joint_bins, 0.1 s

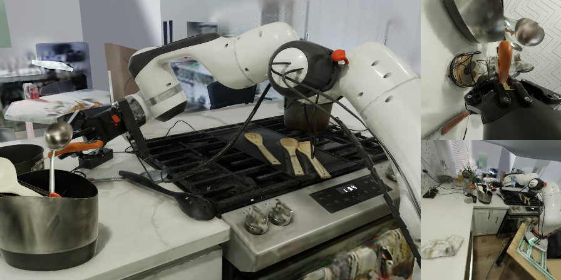R joints -36 46 21 -70 65 112 -10, 814 -89 143, 50 82 -30, 31 15 94, 22. Camera 211 624 459, 29 -90 -32, -95 -31 0

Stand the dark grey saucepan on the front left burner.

125 126 127 132 127 122 132 0
